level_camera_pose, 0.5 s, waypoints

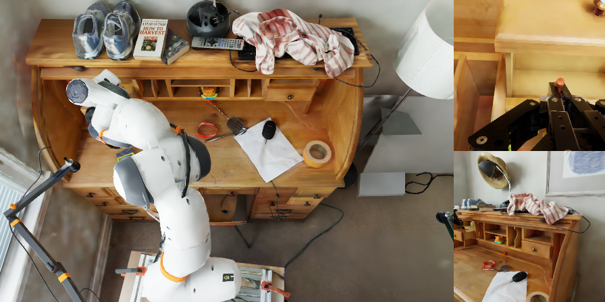R -451 954 732, -6 81 58, -100 -2 -8, 6. Camera 1218, 0 89 45, 100 0 0
R387738433494581558400498492006

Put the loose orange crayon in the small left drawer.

R387748439495581558400500492000
